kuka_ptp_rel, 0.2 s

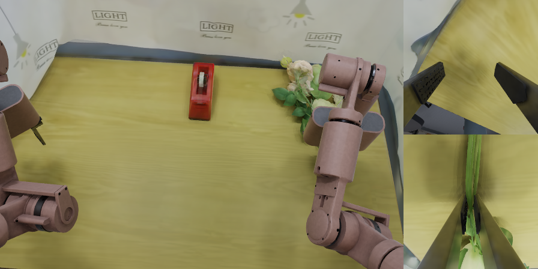R joints -51 109 107 -75 153 -108 -8, 502 -308 12, 0 0 -100, 5 100 0, 9. L joints -128 -106 86 -104 25 139 -28, 425 419 87, 1 1 -100, 65 -76 0, 82. Camera 66 -31 903, 47 4 -88, 8 -100 0

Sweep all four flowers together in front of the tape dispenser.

R: PTP_REL {A1 0.54, A2 0.08, A3 -0.07, A4 -0.43, A5 -0.19, A6 -0.94, A7 -0.15}
R: GRIP(0.0)
L: GRIP(81.0)
